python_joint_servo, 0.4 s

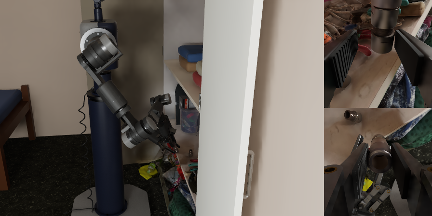R joints 127 -71 13 98 -157 66 110, 386 -99 140, 38 31 -87, -45 -76 -46, 25. L joints 86 100 114 43 -138 -25 3, 409 -63 81, 68 -67 -29, -72 -53 -45, 41. Camera 80 -1768 977, 13 93 -34, 99 -14 0
right.servo_j([2.223, -1.247, 0.226, 1.712, -2.743, 1.157, 1.923])
right.gripper.move(0.025)
left.servo_j([1.505, 1.752, 1.987, 0.747, -2.416, -0.432, 0.054])
left.gripper.move(0.041)

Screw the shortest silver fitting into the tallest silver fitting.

right.servo_j([2.451, -1.201, -0.024, 1.771, -2.655, 1.116, 1.272])
right.gripper.move(0.007)
left.servo_j([1.454, 1.659, 2.104, 0.778, -2.534, -0.349, -0.195])
left.gripper.move(0.042)
